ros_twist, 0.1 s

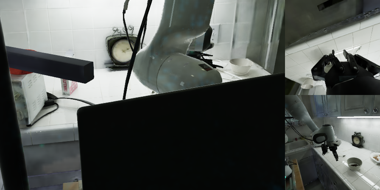R 475 -197 102, 19 -1 -98, 31 95 5, 39. Camera -701 209 648, 89 -17 -43, -19 -98 0

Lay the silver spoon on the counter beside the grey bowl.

twist: {linear: {x: 0.096, y: 0.100, z: 0.003}, angular: {x: 0.01, y: 0.10, z: -0.29}}
gripper: {position: 0.039}
